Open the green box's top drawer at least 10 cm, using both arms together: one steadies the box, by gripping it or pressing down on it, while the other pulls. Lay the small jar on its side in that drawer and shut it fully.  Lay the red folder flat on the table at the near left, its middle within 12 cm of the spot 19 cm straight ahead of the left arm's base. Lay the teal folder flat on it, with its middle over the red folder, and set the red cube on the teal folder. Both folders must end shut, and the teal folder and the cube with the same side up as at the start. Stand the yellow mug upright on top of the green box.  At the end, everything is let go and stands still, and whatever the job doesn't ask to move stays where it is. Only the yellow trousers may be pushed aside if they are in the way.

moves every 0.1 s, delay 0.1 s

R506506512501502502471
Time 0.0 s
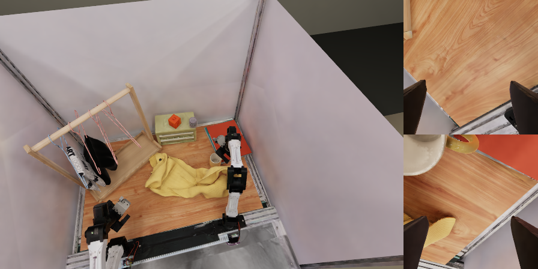C556 R545804406493599515568494573088 L380799313498584555578536449087

R512512525502503505471
R516514532503504506479
R517515540505504508469
R514513542507503509470
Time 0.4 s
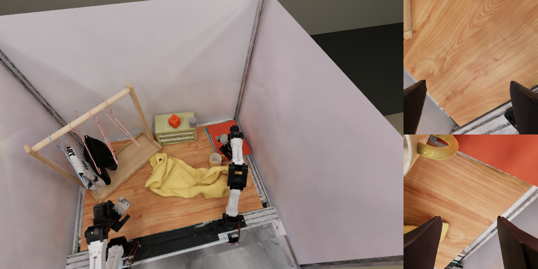C556 R549809410491599514572497570055 L380799313498584555578536449087

R510509542508502509478
R510511542507502509470
R510515542506502510471
R508515536505501509483
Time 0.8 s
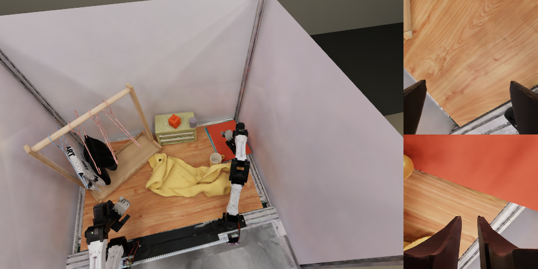C556 R556813424486597521576497565000 L380799313498584555578536449087

R506522528503500508500
R503523521502500506500
R499516518503499505500
R498516518503498504500
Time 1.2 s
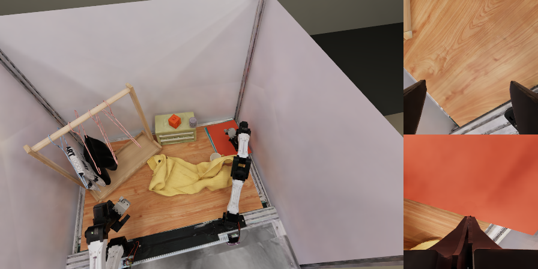C556 R558820429482596521577501564000 L380799313498584555578536449087

R499515518504498503500
R500515518504498503500
R499514515503499502500
R498516512502499503500
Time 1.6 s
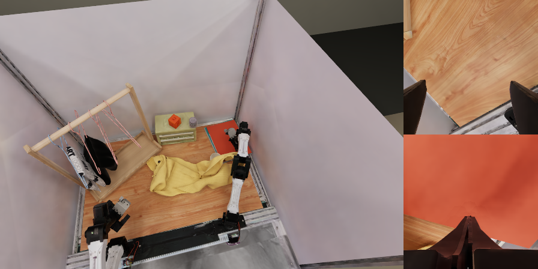C556 R559824432482596522577500564000 L380799313498584555578536449087

R497518510502498503500
R497522507501499503500
R496522505500498503500
R496525502498499503500
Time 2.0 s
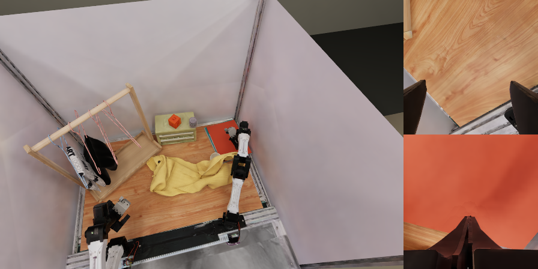C556 R560824434482595525577498564000 L380799313498584555578536449087

R495525502498499503500
R495527501498498503500
R495528500497499503500
R495526499497499503500
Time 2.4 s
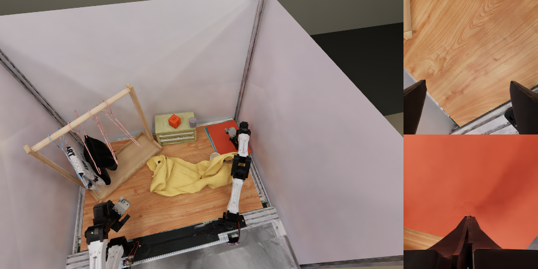C556 R560825435482595526577497564000 L380799313498584555578536449087

R495522500498499503500
R495522499497499503500
R495520499497499503500
R495518500498499503500
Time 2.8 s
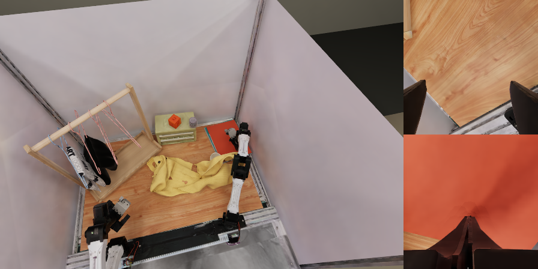C556 R560827435482595526577497563000 L380799313498584555578536449087

R496517500498499503500
R497513500498499503500
R497509499
R497509499
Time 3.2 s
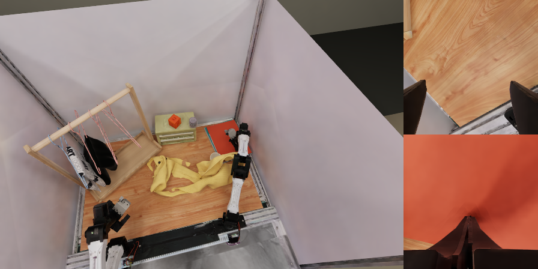C556 R560829435481595525577499564000 L380799313498584555578536449087

R497509499
R497509499
R497509499
R497509499
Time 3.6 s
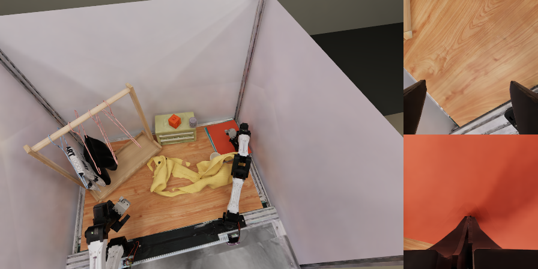C556 R560829435480595525577499563000 L380799313498584555578536449087

R497509499
R497509499
R497509499
R497509499
R499509495
R500509491
R501510488
R502510484
R503510480497499499500
R504511477496499499500
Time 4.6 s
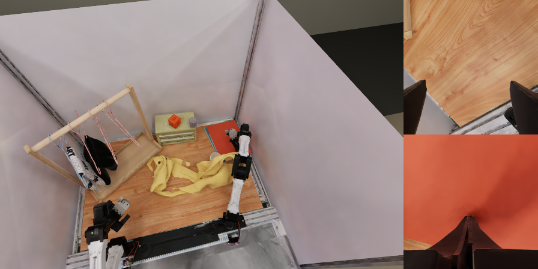C556 R560829435478593528577498564000 L380799313498584555578536449087

R504511474494500499500
R504511473493500499500
R504511471491501499500
R505512469490501498500
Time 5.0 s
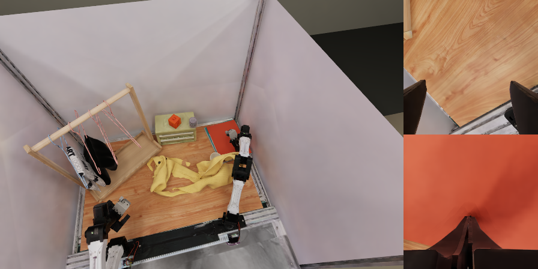C556 R560829435477592533576495565000 L380799313498584555578536449087

R506512466489501498500
R506512464488501498500
R506512464487502498500
R506512464486502498500
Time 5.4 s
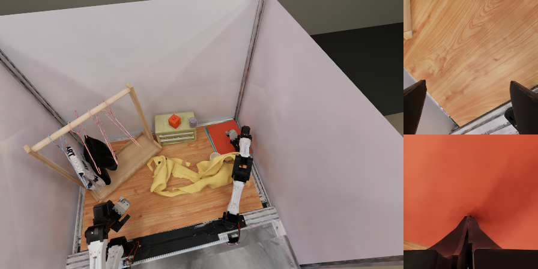C556 R560829435477591535575494566000 L380799313498584555578536449087

R506512464486502498500
R506513464485503497500
R506513464485503497500
R506513464485503497500
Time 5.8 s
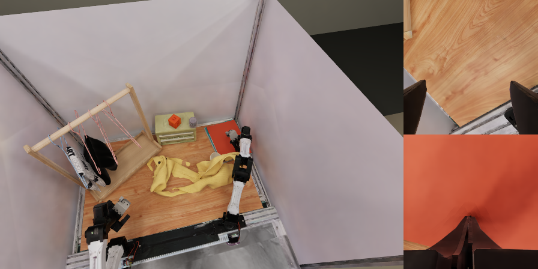C556 R560829435476590536575494566000 L380799313498584555578536449087

R506512464485503497500
R506512464485503497500
R506512464485503497500
R506513464485503498500
R506512464485503498500
R506512464485503497500
R506513464485503497500
R500500500500500500500
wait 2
R502501498
R503501497
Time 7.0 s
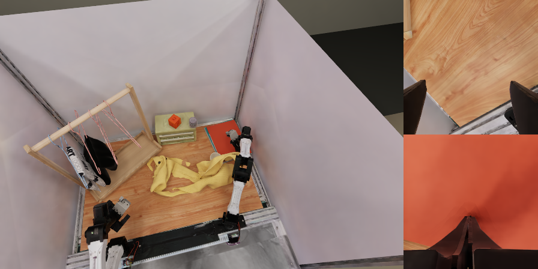C556 R560829435475590536575494566000 L380799313498584555578536449087

R503501497
R503501497
R503501497
R504503494
R505504492
R505506489
R505506487498501497500
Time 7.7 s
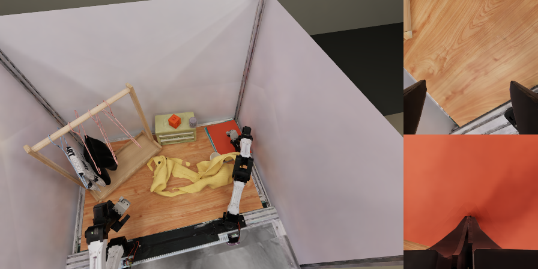C556 R560829435474589537575495566000 L380799313498584555578536449087

R506506485498501497500
R507507483496501496500
R507507481496501497500
R505507481495501497500
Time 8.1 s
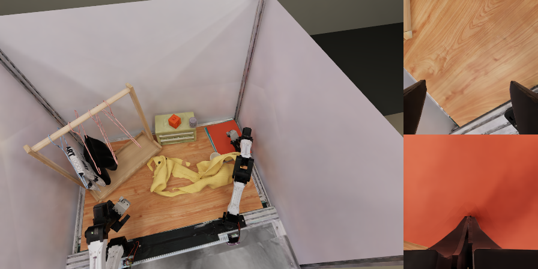C556 R560828434473588540575493566000 L380799313498584555578536449087

R505507481494501497500
R505507482493501497500
R505507481493501496500
R505507481493501496500
